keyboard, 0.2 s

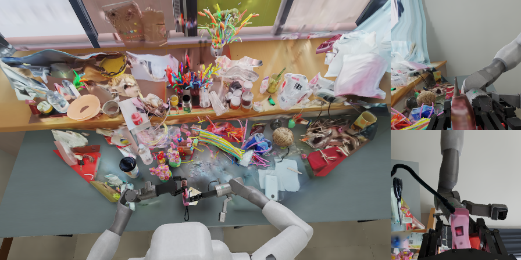R -34 1083 192, -96 -7 -28, 10 -99 -7, 48. L -50 1024 259, 95 -27 17, 19 3 -98, 30. Camera 1323, 0 89 46, 100 0 0

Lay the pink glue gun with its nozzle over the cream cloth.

R> d24 f1 w5 L> a3 f1 s1 j3 x30
